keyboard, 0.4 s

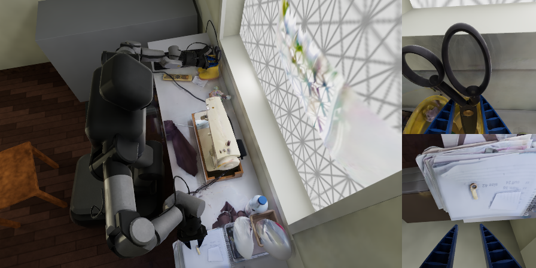R -32 1220 80, 7 88 -46, 99 0 15, 31. L 89 1236 1154, 89 37 27, 28 3 -96, 32. Camera 1381, 0 89 46, 100 0 0

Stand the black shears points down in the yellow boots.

L> z14
